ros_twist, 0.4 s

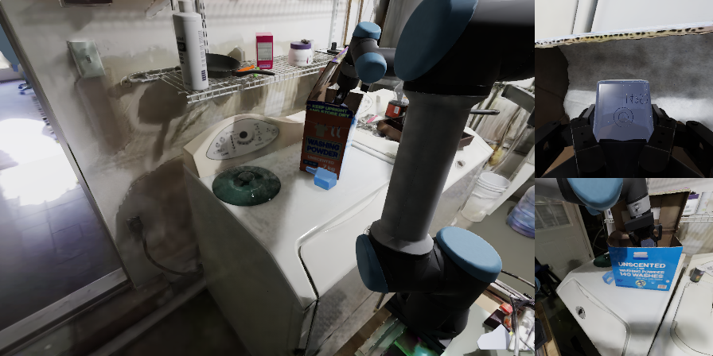R 584 -277 211, 31 -13 -94, -38 89 -25, 57. Camera -19 537 558, 64 -51 -57, -61 -79 2

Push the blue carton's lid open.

twist: {linear: {x: -0.011, y: 0.016, z: -0.042}, angular: {x: 0.23, y: 0.09, z: 0.08}}
gripper: {position: 0.017}
